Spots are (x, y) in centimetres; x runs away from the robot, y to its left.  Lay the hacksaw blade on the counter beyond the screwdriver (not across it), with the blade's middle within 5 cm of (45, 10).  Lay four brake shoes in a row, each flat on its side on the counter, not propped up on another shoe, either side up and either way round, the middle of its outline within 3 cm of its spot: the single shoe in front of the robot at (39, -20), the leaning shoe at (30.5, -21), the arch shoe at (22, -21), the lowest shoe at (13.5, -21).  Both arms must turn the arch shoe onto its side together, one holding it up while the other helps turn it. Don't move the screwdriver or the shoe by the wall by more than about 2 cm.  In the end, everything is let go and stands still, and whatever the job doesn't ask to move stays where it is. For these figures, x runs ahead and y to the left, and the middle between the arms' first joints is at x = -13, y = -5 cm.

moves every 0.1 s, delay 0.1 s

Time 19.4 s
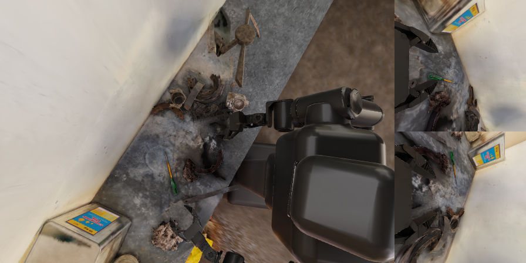C581 R515733292416554497498502600094e647670287 L474739193439542567579525556078e587683124

L522501507491518500495
L521502506492518500493
L521503506492518500495
L519507505491517500493
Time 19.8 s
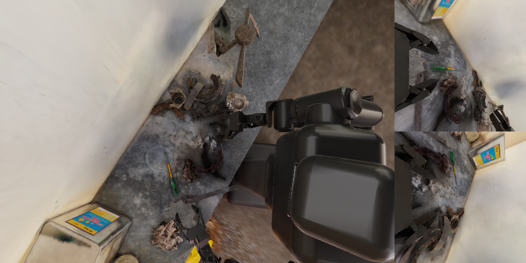C581 R515733292416554497498502600094e647670287 L483740195458551575590531530071e582678117

L518510505491517500495
L517512505492518500493
L516513504492518500495
L516514504491517500493
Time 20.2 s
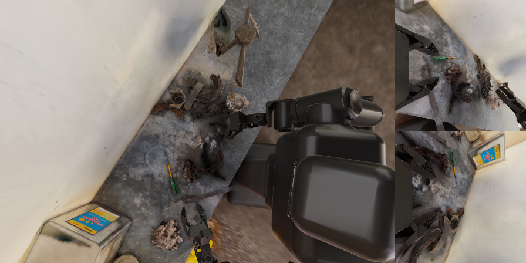C581 R515733292416554497498502600094e647670287 L490744197478560577594533502064e575675114

L516513504491517500495
L516513505492518500493
L515513504492518500495
L515514504491517500494
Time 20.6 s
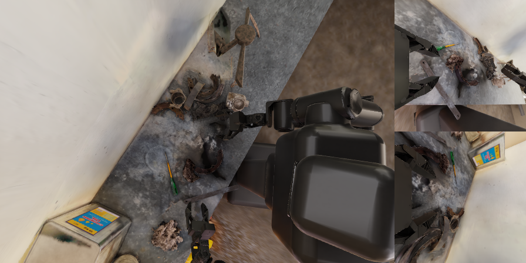C581 R515733292416554497498502600094e647670287 L498750199497570572591531474057e567676114

L515513504491517500500
L516512505492518500500
L515512506493518500500
L514512505492517500500
